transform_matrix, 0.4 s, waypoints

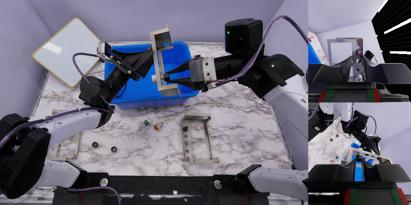R 264 -16 328, -6 96 -26, 73 22 64, 20. L 338 49 333, 67 -61 43, -36 24 90, 37. Camera -24 32 715, 47 0 -89, 1 -100 1
right matrix: -0.679 0.731 -0.062 0.264 0.153 0.224 0.962 -0.016 0.718 0.644 -0.264 0.328; gripper: 0.020
left matrix: 0.655 -0.356 0.667 0.338 0.754 0.243 -0.611 0.049 0.056 0.903 0.427 0.333; gripper: 0.037

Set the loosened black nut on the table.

right matrix: -0.678 0.732 -0.071 0.261 0.139 0.222 0.965 -0.020 0.722 0.645 -0.252 0.332; gripper: 0.000
left matrix: 0.655 -0.355 0.667 0.338 0.754 0.242 -0.611 0.049 0.055 0.903 0.427 0.332; gripper: 0.000
